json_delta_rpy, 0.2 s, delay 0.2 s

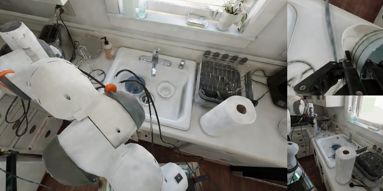R 508 478 183, -1 9 -100, -10 99 9, 10. Camera 103 36 809, 45 -3 -89, -4 -100 1

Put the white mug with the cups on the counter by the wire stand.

{"arm": {"position": {"x": -0.1, "y": 0.1, "z": -5.5}, "grip": 0.00}}
